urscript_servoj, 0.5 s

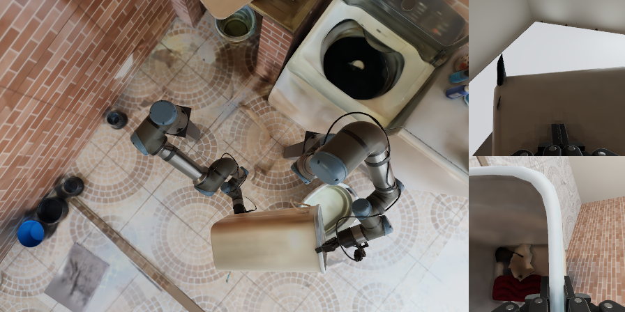R joints 144 -85 -136 -72 29 36, -477 -425 934, -62 65 -43, -15 45 88, 14. L joints -208 -212 -40 -60 -60 -13, -573 -107 426, -72 -29 63, 51 -83 20, 0. Camera -168 33 2199, 3 0 -100, 19 -98 0
servoj([2.5199, -1.4857, -2.3655, -1.2544, 0.5090, 0.6294]) # right
rq_move(214) # right
servoj([-3.6340, -3.7061, -0.6927, -1.0481, -1.0414, -0.2323]) # left
rq_move(254) # left

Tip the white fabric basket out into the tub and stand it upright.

servoj([2.7432, -2.0676, -2.1923, -1.6049, 0.4370, 1.2415]) # right
rq_move(255) # right
servoj([-3.8155, -3.6499, -0.6935, -1.2753, -1.3202, -0.2422]) # left
